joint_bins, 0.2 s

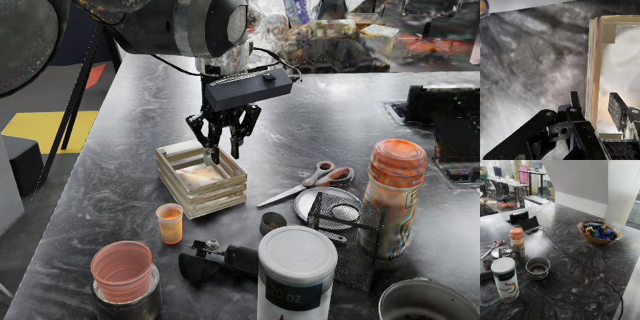R joints 1 34 47 -99 -29 122 -46, 496 439 55, 1 1 -100, -97 -23 -2, 35. Camera 353 -280 494, 20 83 -52, 97 -23 0

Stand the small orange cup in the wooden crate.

116 113 136 115 138 128 126 99
